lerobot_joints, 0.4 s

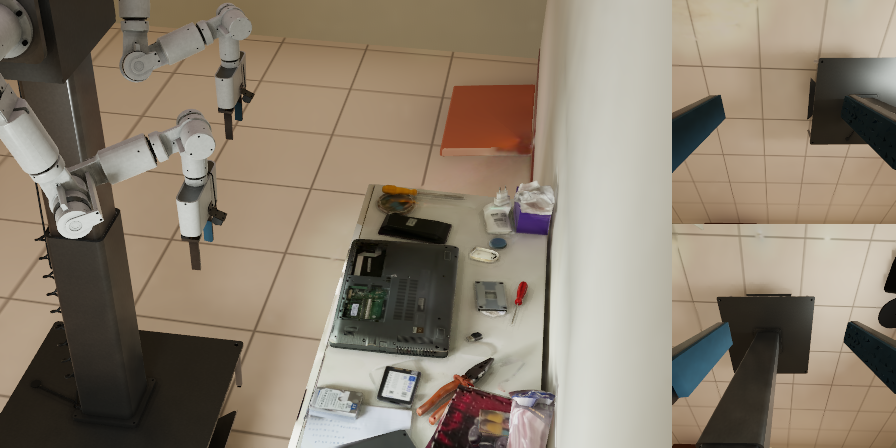R joints -75 103 65 -86 -5 106 27, 323 -116 167, -1 1 -100, 0 -100 -1, 94. L joints -94 -116 64 -115 26 106 35, 246 471 141, -1 0 -100, 0 -100 0, 94. Torso joints 414. Base. Camera 881 -1769 1453, -13 81 -58, 99 16 0
{"right_j1.pos": -75.1, "right_j2.pos": 103.5, "right_j3.pos": 64.5, "right_j4.pos": -86.2, "right_j5.pos": -5.0, "right_j6.pos": 105.5, "right_j7.pos": 26.6, "right_grip.pos": 100, "left_j1.pos": -94.2, "left_j2.pos": -115.6, "left_j3.pos": 63.8, "left_j4.pos": -114.8, "left_j5.pos": 26.1, "left_j6.pos": 105.5, "left_j7.pos": 34.6, "left_grip.pos": 100, "t1.pos": 414.2, "forward.pos": 0.0, "left.pos": 0.0, "turn_left.pos": 0.0}

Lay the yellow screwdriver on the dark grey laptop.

{"right_j1.pos": -75.2, "right_j2.pos": 103.5, "right_j3.pos": 64.6, "right_j4.pos": -86.2, "right_j5.pos": -5.0, "right_j6.pos": 105.5, "right_j7.pos": 26.5, "right_grip.pos": 100, "left_j1.pos": -94.2, "left_j2.pos": -115.6, "left_j3.pos": 63.8, "left_j4.pos": -114.9, "left_j5.pos": 26.2, "left_j6.pos": 105.6, "left_j7.pos": 34.6, "left_grip.pos": 100, "t1.pos": 414.2, "forward.pos": 18.1, "left.pos": -6.2, "turn_left.pos": -0.2}
